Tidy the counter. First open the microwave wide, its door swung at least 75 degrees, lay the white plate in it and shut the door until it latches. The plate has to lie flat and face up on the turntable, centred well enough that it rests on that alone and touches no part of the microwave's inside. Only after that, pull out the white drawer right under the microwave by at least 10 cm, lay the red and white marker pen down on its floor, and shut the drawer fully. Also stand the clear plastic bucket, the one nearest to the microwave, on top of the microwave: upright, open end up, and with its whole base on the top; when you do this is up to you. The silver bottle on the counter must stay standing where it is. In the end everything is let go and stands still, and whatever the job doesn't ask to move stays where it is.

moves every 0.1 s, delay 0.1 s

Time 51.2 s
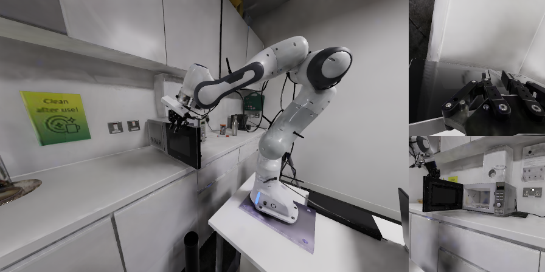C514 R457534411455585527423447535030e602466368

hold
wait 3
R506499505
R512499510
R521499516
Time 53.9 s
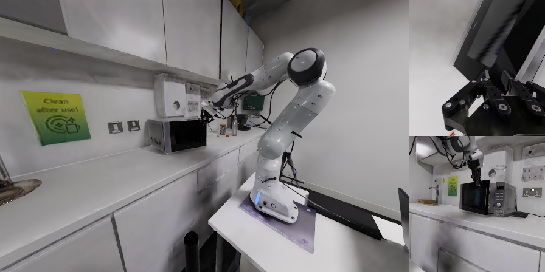C514 R495533493451579537429440537030e603464383

R479501540
R479501533
R479500528
R479500524
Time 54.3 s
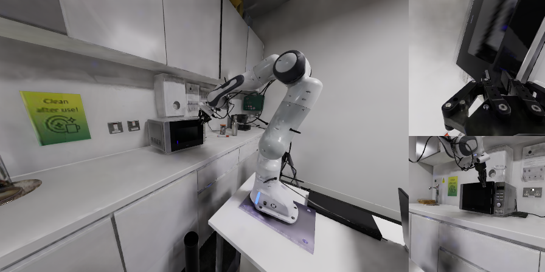C514 R491534502451579537430439537030e596462389

R479501522
R482501518
R483501517
R484501516
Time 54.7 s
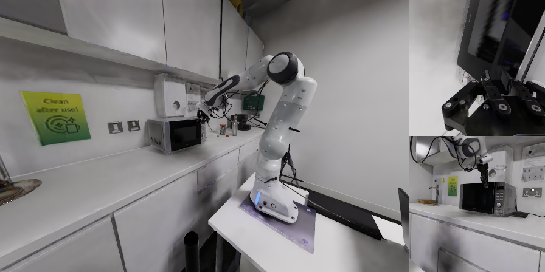C514 R489533505451579536430439537030e592462392

R484501515
R485501514
R485501514
R485501513
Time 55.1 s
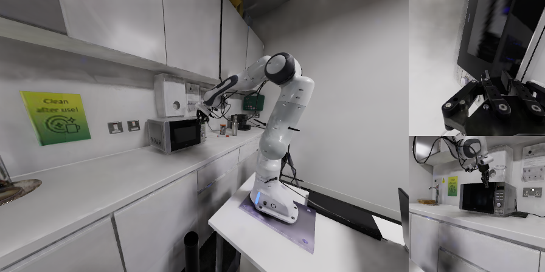C514 R487533506451579537430439537030e590462393

R486501513
R486501512
R487501511
R487501511
